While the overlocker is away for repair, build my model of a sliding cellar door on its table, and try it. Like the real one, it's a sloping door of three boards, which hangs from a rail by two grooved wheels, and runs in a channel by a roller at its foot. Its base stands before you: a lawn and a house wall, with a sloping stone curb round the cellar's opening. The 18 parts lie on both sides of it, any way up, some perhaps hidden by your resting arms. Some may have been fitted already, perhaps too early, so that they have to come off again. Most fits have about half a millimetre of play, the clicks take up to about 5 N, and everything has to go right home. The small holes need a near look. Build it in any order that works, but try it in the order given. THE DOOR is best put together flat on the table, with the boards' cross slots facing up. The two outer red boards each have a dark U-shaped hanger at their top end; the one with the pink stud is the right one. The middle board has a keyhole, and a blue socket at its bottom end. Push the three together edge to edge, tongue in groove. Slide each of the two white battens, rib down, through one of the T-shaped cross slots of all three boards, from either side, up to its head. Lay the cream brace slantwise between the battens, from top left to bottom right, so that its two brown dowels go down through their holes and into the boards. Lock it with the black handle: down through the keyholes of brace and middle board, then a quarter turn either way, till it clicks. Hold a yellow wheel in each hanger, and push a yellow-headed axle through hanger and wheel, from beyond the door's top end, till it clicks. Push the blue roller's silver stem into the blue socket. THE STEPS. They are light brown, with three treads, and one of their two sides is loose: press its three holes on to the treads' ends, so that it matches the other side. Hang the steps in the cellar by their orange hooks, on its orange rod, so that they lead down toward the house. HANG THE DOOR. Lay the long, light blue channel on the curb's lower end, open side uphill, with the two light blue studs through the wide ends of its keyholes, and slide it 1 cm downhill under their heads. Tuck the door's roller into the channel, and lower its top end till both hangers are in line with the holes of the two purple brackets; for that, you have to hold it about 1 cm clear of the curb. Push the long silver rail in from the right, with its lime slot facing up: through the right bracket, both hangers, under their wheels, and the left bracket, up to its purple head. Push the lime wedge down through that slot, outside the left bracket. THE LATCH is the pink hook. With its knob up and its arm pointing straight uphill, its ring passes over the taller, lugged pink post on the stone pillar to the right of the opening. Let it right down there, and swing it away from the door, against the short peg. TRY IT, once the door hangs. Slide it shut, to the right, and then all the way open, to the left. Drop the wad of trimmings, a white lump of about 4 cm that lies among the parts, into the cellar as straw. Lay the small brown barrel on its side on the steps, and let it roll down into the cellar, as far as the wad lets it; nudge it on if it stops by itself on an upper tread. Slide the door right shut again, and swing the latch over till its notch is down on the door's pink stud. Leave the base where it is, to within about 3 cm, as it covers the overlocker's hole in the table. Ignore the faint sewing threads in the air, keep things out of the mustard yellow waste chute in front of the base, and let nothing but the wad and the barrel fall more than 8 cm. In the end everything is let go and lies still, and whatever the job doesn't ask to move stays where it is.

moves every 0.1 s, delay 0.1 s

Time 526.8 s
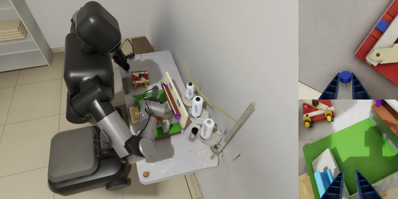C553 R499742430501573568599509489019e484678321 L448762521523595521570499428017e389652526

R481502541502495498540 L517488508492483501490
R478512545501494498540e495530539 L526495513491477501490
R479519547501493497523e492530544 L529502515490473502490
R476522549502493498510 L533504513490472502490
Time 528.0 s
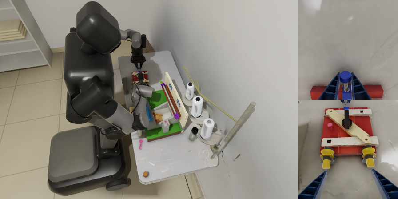C553 R478763476493570571599500511075e477697362 L471769532500600501599500511017e412669525

R499502501 L501503498
L502501499
L502500499
L502500499
L502500499
hold
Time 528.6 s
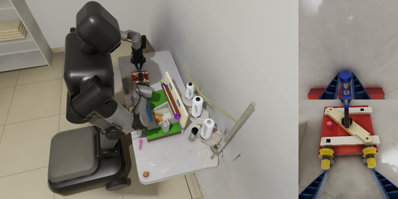C553 R478763476493570571599500511075e477697363 L471769532500600501599500511017e412670525

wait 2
R500501501 L500501499499501500504
R500502502 L500501498
R499503503 L500501497499501501500
R499503503 L501501497
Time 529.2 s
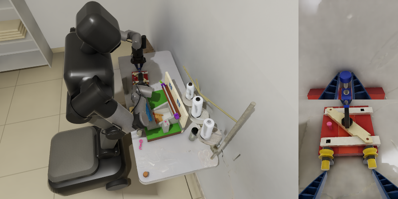C553 R478764477493570571599500511075e477697364 L472769532500600500599500510017e413670525

R499503502 L500501497
Re506496502 L499501498
Re507496501 L499501496
L499501495
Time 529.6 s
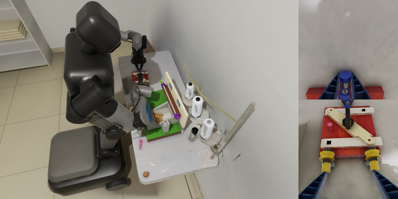C553 R477764477492570571599500511075e477696365 L472769531500600500599500510017e413671525

L499501496
L498501497
L498501496
L498501495
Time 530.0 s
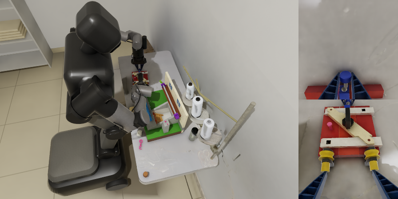C553 R478764477493570571599499511075e478696365 L472769530500600500600500510017e413671524

L498501495
Re506496501 L498501496
Re507495501 L498501496
L498501496
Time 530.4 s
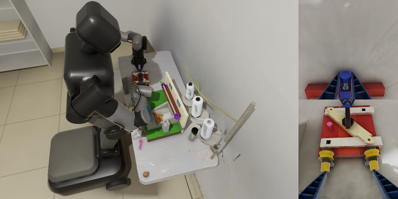C553 R478765477493570571599500511075e479695365 L472769529500600500600500510017e413671524

L498501495
L498501494
L498501495
L498502494
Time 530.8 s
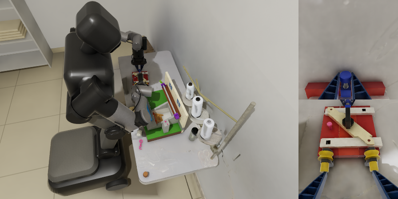C553 R478765477493570571599500511075e479695365 L473769528500600500600500510017e413671524

L498502494
L498502494
L498502494
Re506496501 L498502494
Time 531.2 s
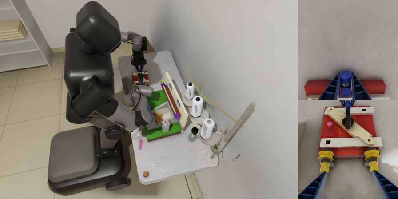C553 R478765477493570571599500511075e480695365 L473769527500600501600500510017e413671524

Re506496501 L498502494
L498502493
L498502493
L498501493
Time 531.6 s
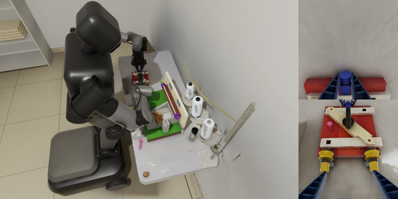C553 R478765477493570571599499511075e481694365 L473769525500600500600500510017e413671524

L498501494
L499502494
L499502493
L499502492
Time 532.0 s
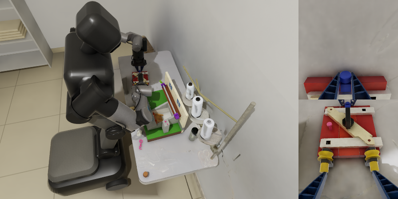C553 R478765477493570571599500511075e481694365 L473769525500600501599500510017e413672524

L499501491
L499501491
Re505496501 L499502491
Re505496502 L499502492
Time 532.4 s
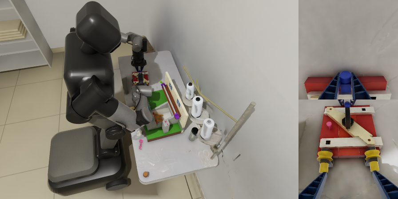C553 R478765477493570571599500510075e481694365 L473769525499600502599500510017e413672524

R500499501 L499502492
R500498502 L499502492
R500499501 L499502492
R499499501 L499502492
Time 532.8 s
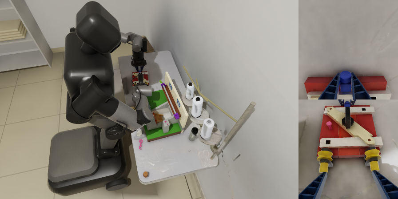C553 R478765477493570571599500511075e482693365 L473769525499600501599500510017e413672524

R499499501 L499502492
L499502492
L499501494498501500514
L500501497499501500508
L501501499500500500500
L501500499
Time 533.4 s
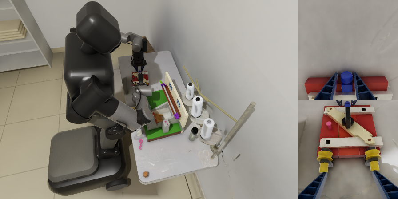C553 R478765477493570571599500510075e482693365 L473769525499600502600501510025e413672524

hold
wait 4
R501495497 L500494498
R501490493 L500487499499502500500
R508482482499500498500 L502472497499508500500
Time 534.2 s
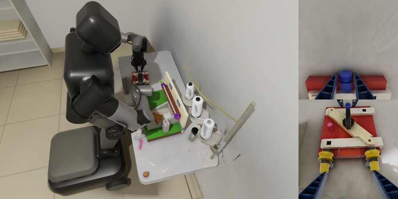C553 R477763476492570571599500511075e484692362 L473767524499600501600500509025e413670525

R514476472498500496500 L502461497499513501500
R523473461495501493494 L510458490499518501506
R527470456494501491494 L518459480499522501506
R530469455494500490488 L526464467499524500500
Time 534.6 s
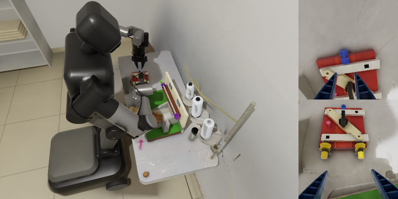C553 R486749460500574567599490512068e489686349 L478749516497600498598503478030e419664527

R531470454493500490488 L529469461499524500500
R533473452493500490488e506481464 L531472455497525500500
R533476451493500490488e502482463 L532472455497525500500
R533483448493502492488 L532472455497524500500
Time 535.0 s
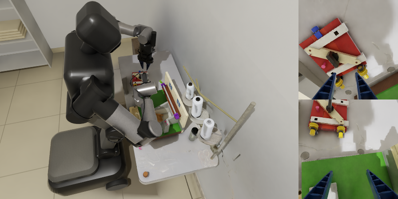C553 R497738444509579561597478514052e493678337 L488739499495600495585502448030e431664525

R534486447493501491488 L532473455497524499500
R536487445492501490491 L532473455497524499500
R536486445492500491495 L532472455497524499500e548483480
R536486445491500491500e491472466 L532472456497524499500e547477478
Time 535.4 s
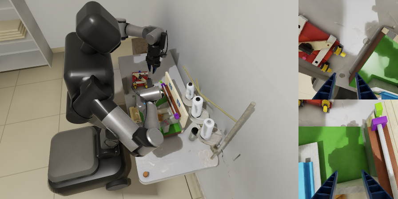C553 R510732423519582554593468517038e493666322 L501727479493599492561498421030e450664516

R537486445491501490500e487474468 L532472457497524499500
R533488445492501492500 L529474459497522499500
R534488445492501492500 L527476462497520499500
R533488448492501492500 L519484474498514499500e523478480
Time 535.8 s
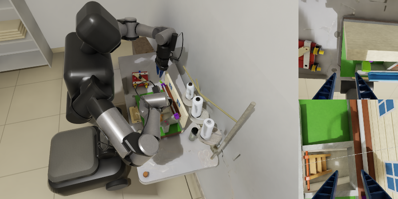C553 R525725403530584545588457522038e489654310 L513717462491599489531493405030e466656506

R529489452492501493500 L512490484499508499500e514478489
R522492464493502496500 L507495498501503500500
R515495474495502497500e492492492 L503498501
R508498486498501498500e494499495
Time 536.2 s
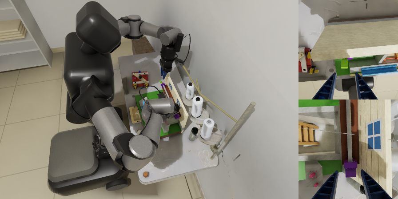C553 R533721390536585539584452525038e485645304 L516714457490599489524491403030e471651502

R503502491 Le500493503
R502502495 Le500493503
R502502495 L502500504
R502502495
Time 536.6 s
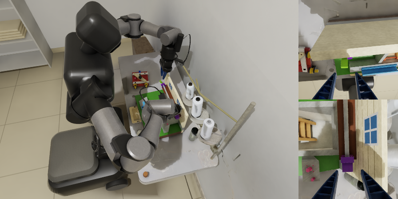C553 R533721389536585539584452525038e484645303 L516714458490599489524492403030e471650502

R501502495
R501501496
R501501497
hold
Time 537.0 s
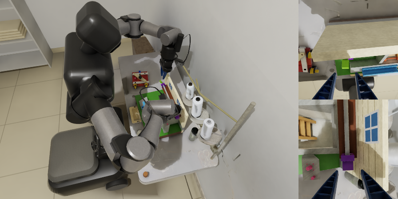C553 R534722388537585538584452525038e484645303 L516714458490599489524492403030e471650502

hold
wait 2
R501504501 L499504500500500498500
R502507502 L497507499
R501509503 L496510500500500498500
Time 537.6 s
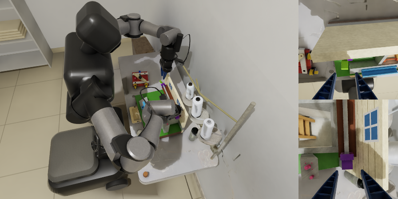C553 R535723388537585538584452525038e484646303 L515715457492599489524491403030e471650503

R501509502499500501500 L497509500500500497500e495496508
R501508502 L496508501e496494507
R502506503 L498506501
R502505503 L499505499
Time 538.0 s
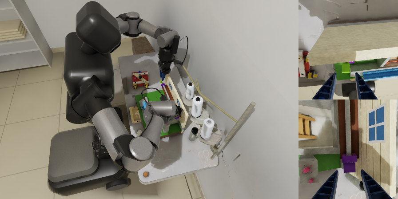C553 R535726388536586537585453525038e485648305 L515718458494599489524491403030e469649505

R501504503 L499505499
R501504503 L499506499
R501504503 L499506498
R501504503 L499506498
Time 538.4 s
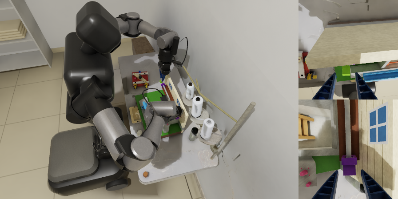C553 R536728389536586537585453525038e485650305 L515720457495599489524491403030e469650505

R501504502 L499505499e500497501
R501503502 L499505499e500496501
R501503502 L500503501
R501504503 L500503500
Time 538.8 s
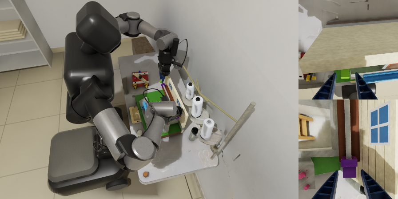C553 R537729390536586537585453525038e486651306 L514722457494599489524491403030e469649505

R501503502 L500503500
R500503502 L499504500
R501503503 L499505500
R501504503 L499505499
